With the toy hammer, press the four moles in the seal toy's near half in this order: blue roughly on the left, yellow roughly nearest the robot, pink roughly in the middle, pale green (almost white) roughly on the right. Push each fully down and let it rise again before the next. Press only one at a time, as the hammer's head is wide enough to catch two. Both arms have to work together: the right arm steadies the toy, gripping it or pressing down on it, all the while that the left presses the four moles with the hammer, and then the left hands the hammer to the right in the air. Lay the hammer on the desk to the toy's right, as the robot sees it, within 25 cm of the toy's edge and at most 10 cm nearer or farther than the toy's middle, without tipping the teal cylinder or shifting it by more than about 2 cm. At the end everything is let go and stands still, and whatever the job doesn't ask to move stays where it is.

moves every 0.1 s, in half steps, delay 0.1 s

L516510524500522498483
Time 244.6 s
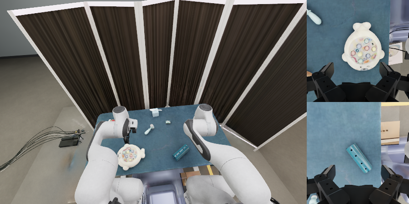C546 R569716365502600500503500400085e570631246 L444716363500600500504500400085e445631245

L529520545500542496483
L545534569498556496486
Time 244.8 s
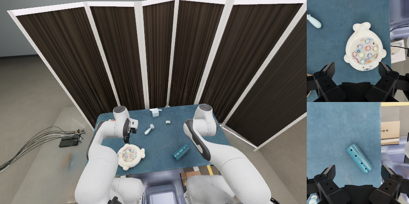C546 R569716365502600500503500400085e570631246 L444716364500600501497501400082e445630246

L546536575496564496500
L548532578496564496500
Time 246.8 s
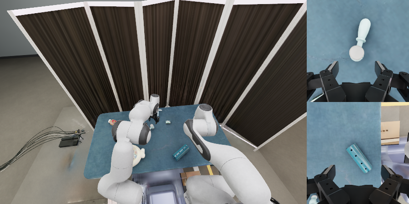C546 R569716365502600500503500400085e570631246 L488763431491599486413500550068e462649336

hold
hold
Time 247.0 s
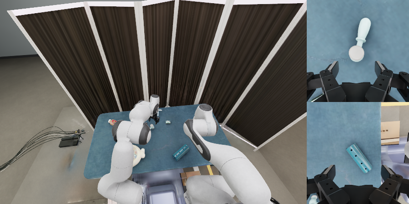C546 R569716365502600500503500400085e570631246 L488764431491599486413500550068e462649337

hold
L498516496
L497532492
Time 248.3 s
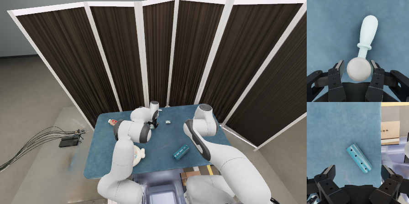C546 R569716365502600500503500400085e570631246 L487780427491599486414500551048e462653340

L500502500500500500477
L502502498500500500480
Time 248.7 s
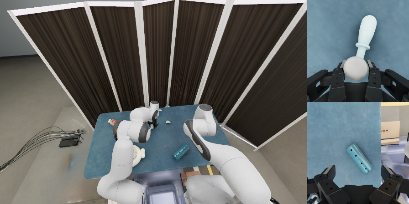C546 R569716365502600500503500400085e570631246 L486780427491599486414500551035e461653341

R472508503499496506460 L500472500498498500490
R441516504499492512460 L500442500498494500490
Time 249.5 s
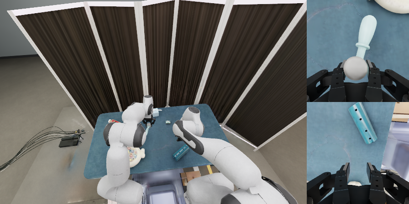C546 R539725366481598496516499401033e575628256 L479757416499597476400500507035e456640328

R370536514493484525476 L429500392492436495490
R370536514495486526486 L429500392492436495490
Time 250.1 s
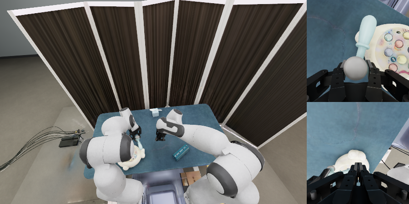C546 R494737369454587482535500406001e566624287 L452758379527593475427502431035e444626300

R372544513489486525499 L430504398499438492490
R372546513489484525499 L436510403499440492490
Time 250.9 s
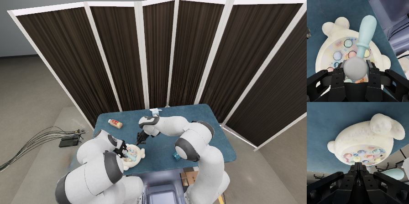C546 R452759370439571465550500413001e543637319 L432762350544590492475504403035e439623276

R494516501
R498506504
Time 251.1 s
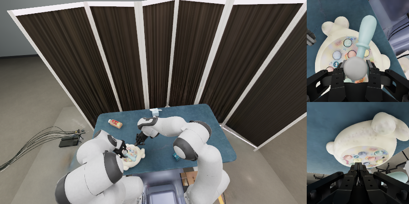C546 R450762369439571465549500413001e541639320 L432762350544590492475504403035e439623276

R498498502
hold
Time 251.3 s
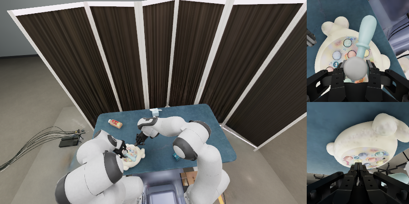C546 R450762369439571465549500413001e541639321 L432762350544590492475504403035e439623276

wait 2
R498512496
R497522494
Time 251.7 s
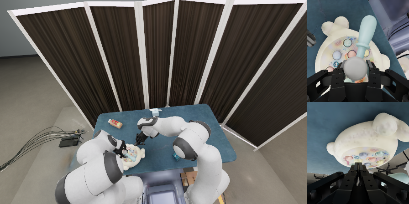C546 R450762369438571465549500413001e541639321 L432762350544590492475504403035e439623276

R495534493
R496538496
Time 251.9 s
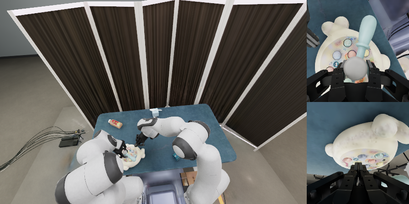C546 R450765368439571465549500413001e540640322 L432762350544590492475504403035e439623276

R496530500
R496522502
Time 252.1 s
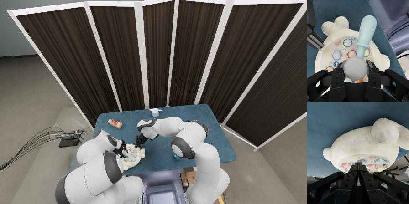C546 R450768368439571465549500413001e539641323 L432762350544590492475504403035e439623276

R496512504
R498510502
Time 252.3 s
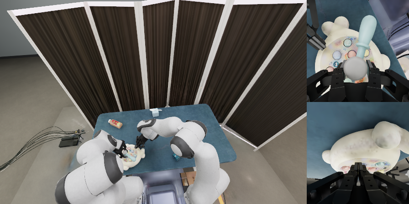C546 R449770368439571465549500413001e538642324 L432762350544590492475504403035e439623276

R500510502
R498510502
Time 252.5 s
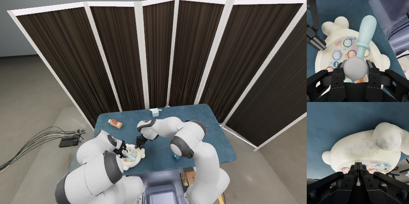C546 R449771368439571465549500413001e538643325 L432762350544590492475504403035e439623276

R498508502
R498508502
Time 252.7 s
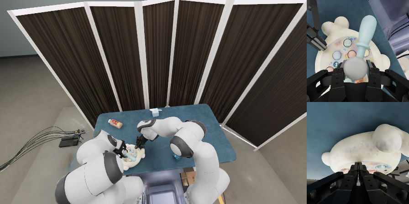C546 R449772368439571465549500413001e538643325 L432762350544590492475504403035e439623276

R498508502
R498508502
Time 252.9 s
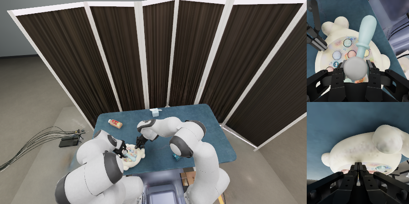C546 R449772368439571465549500413001e538643325 L432762350544590492475504403035e439623276

R498508502
R498508502
R498508502
R498508502
R498508502
R498508502
R498508502
R498508502
R498510502 L498506500502502500490
R498512502 L498512498
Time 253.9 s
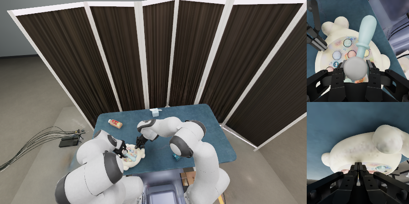C546 R449772368438571465549500413001e538644325 L432762350544590492474504403035e439623276

R498512502 L498520498
R498512502 L500524500
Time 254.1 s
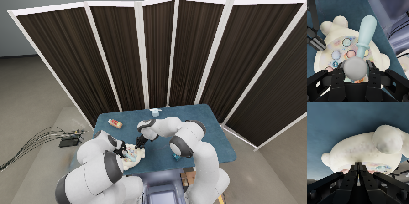C546 R449772368438570465549500413001e538644326 L431764349543590493474505404035e439623277

R498512502 L500518504
R498512502 L500512504
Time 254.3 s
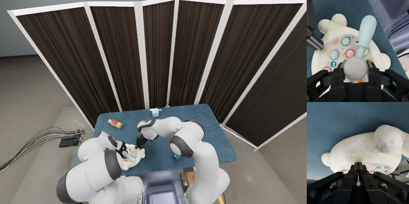C546 R449772368438570465549500413001e538644326 L431766349543590492474505404035e438623279

R498512502 L500508504
R498512502 L500510504
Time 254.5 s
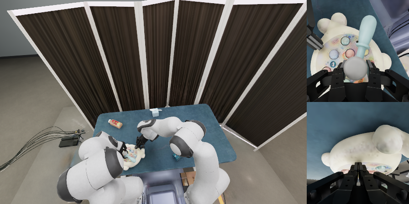C546 R449772368438570465549500413001e538644326 L431767349543590493474505404035e438623280

R498512502 L500510504
R498512502 L500510502
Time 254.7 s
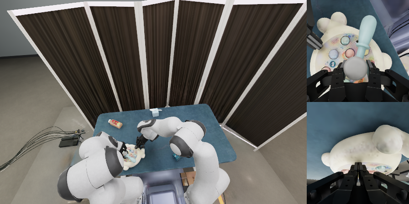C546 R449772368438570465549500413001e538644326 L431767349543590493474505404035e438623281

R498512502 L500508502
R498512502 L500508502
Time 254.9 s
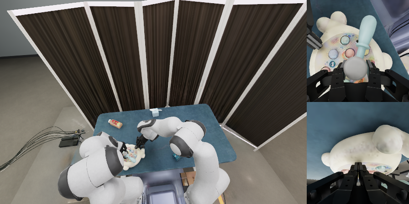C546 R449772368438570465549500413001e538644326 L431768349544590493474505404035e438623282

R498512502 L500508502
R498512502 L500508502
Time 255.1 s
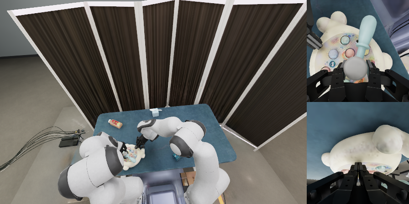C546 R449772368438570465549500413001e538644326 L431768349544590493474505404035e438623282

R498512502 L500508502
R498512502 L500508502
R498512502 L500508502
R498512502 L500508502
R498512502 L500508502
R498512502 L500508502
R498512502 L500490502
R498512502 L500474502502502500490
R498512502 L520468486
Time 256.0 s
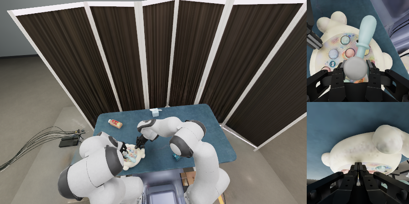C546 R449772368438570465549500413001e538644326 L431767349544590493473505404035e438623280

R498512502 L539476470
R498512502 L546502463
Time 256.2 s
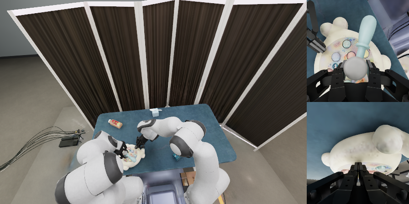C546 R449772368438570465549500413001e538644326 L434763348544589493473506404035e439624274

R498512502 L539514470
R498512502 L519520488
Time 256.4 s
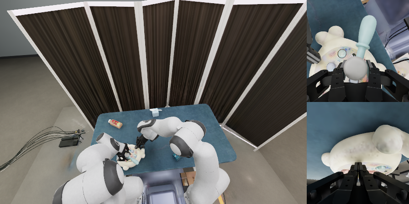C546 R449772368438570465549500413001e538644326 L439764344544590493473506404035e440624269

R498512502 L508522499
R498512502 L497516506
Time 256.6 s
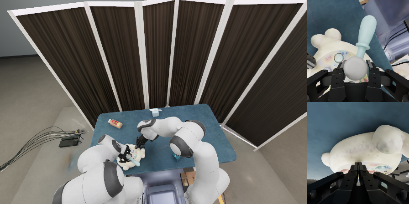C546 R449772368438570465549500413001e538644326 L440765342544590493473506404035e440624269

R498512502 L500514504
R498512502 L502508504
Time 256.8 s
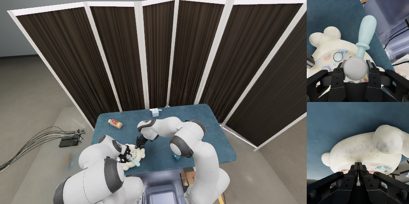C546 R449772368438570465549500413001e538644326 L440767342543590493473505404035e440624271

R498512502 L502508502
R498512502 L500508502
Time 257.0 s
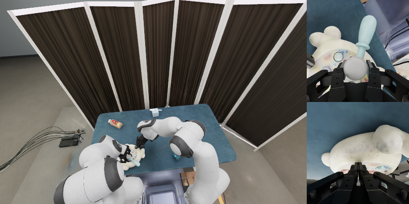C546 R449772368438570465549500413001e538644326 L440767343544590493473506404035e440624272

R498512502 L500508502
R498512502 L500508502
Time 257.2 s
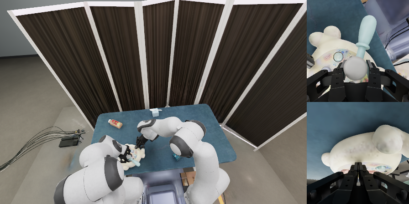C546 R449772368438570465549500413001e538644326 L440768343544590493473506404035e440624273

R498512502 L500508502
R498512502 L500490502
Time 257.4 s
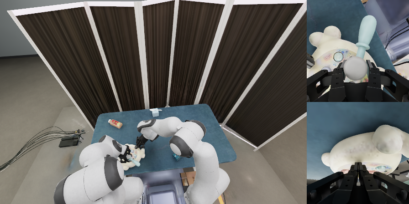C546 R449772368438570465549500413001e538644326 L440768343544590493473506404035e440624273

R498512502 L500474500
R498512502 L502468520
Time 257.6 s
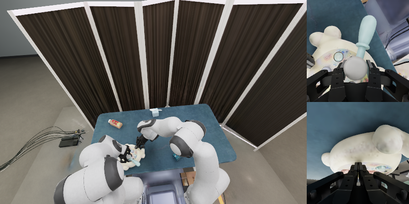C546 R449772368438570465549500413001e538644326 L440767343544590493473506404035e440624271

R498512502 L504476539
R498512502 L505502547
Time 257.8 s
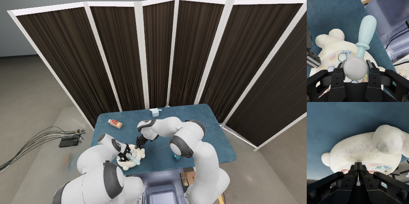C546 R449772368438570465549500413001e538644326 L440763345544590494473507404035e440624269

R498512502 L507514543
R498512502 L502522522
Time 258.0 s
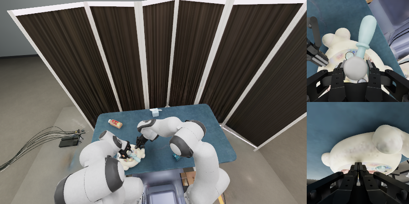C546 R449772368438570465549500413001e538644326 L441763350543590493473506404035e440624274

R498512502 L501522508
R498512502 L500518500
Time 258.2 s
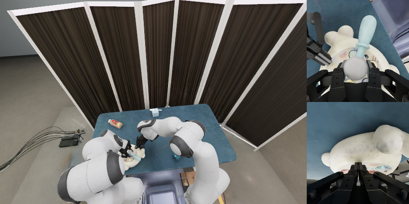C546 R449772368438570465549500413001e538644326 L441765352543590493473505404035e440623278

R498512502 L500512502
R498512502 L500508502
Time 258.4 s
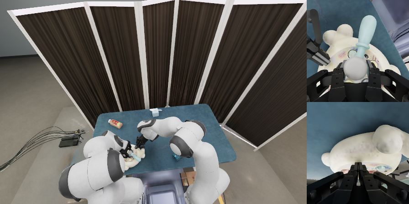C546 R449772368438570465549500413001e538644326 L441767351544590493473506404035e439623280

R498512502 L500508502
R498512502 L500510502
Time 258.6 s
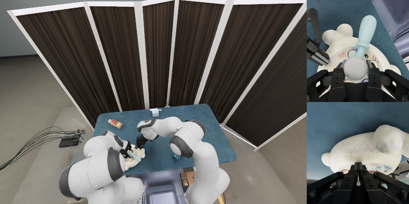C546 R449772368438570465549500413001e538644326 L441768351544590493473506404035e439623281

R498512502 L500510502
R498512502 L500508502
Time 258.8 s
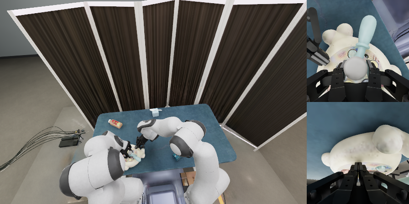C546 R449772368438570465549500413001e538644326 L441768351544590493473506404035e439623281

R498512502 L500508502
R498512502 L500492502
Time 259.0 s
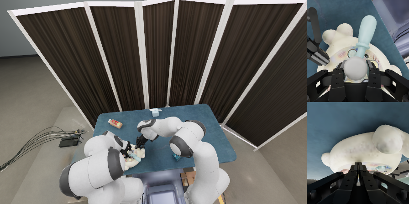C546 R449772368438570465549500413001e538644326 L441768351544590493473506404035e439623281

R498512502 L500476502
R498512502 L520470504
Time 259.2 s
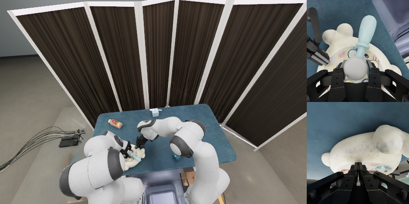C546 R449772368438570465549500413001e538644326 L441767351544590493473506404035e439623280

R498512502 L536476504
R498512502 L530494501
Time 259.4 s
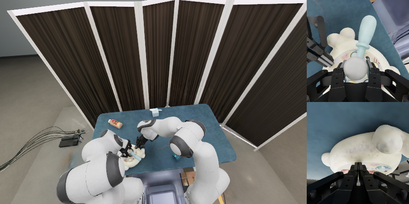C546 R449772368438570465549500413001e538644326 L444763352544590493473506404035e440623276

R498512502 L524506503e511498507
R498512502 L520510504e511498513
